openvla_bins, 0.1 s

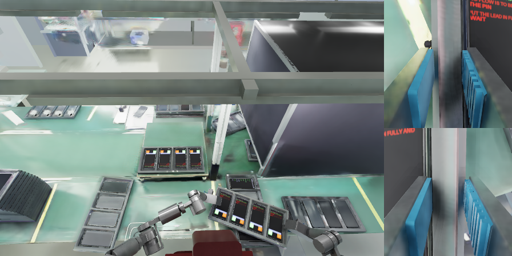R 517 546 1085, -21 34 92, 87 49 2, 21. L 132 431 1185, 43 40 81, 88 3 -48, 19. Camera 1220, 2 -69 -72

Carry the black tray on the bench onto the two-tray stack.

129 128 127 129 128 129 124 128 128 128 128 128 128 116
